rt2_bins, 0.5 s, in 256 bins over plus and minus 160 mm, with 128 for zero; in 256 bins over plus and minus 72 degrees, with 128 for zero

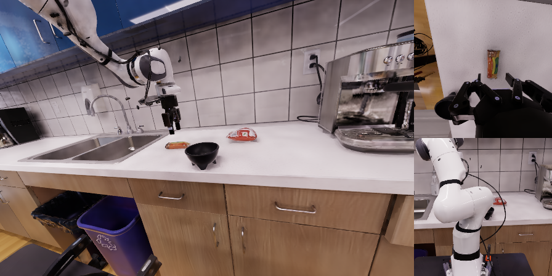R 674 63 90, 2 0 -100, 99 11 2, 72. Camera 84 -306 245, 90 32 -30, 30 -95 -13

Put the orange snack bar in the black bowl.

0 128 129 128 129 128 127 43
